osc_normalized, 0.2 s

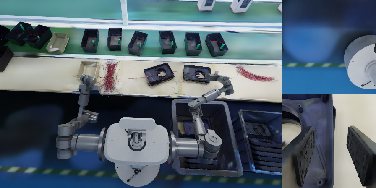R 728 -673 93, 71 -5 -71, -8 -100 0, 33. L 482 430 25, 0 0 -100, 0 -100 0, 94. Camera -149 -14 1324, 46 1 -89, 4 -100 1

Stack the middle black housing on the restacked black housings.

[-0.002, -0.005, 0.078, 0.000, 0.000, 0.000, 0.33, 0.000, 0.000, 0.000, 0.000, 0.000, 0.000, -1.00]
